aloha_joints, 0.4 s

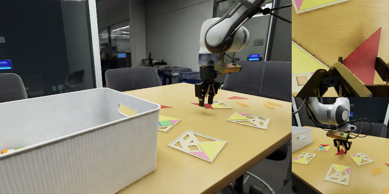R joints -48 20 44 -125 -21 139 2, 552 -39 44, -1 2 -100, -14 99 2, 59. Camera 26 535 273, 86 -45 -26, -47 -88 -2
[-0.846, 0.354, 0.776, -2.187, -0.366, 2.419, 0.034, 0.67]

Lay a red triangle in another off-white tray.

[-1.030, 0.127, 0.892, -2.419, -0.172, 2.510, -0.287, 0.21]
